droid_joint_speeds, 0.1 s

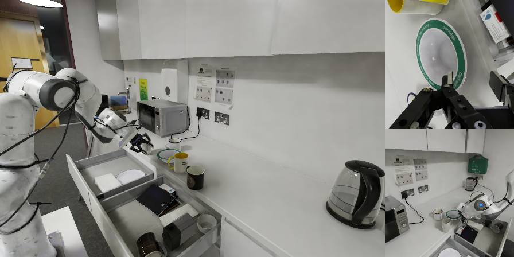R joints -23 13 51 -124 -76 134 20, 608 188 90, 61 -35 -72, -63 35 -70, 52. Camera 82 -775 580, 64 70 -31, 74 -67 2

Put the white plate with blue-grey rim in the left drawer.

[-0.01, -0.01, 0.01, 0.00, 0.01, -0.01, 0.01, 0.41]
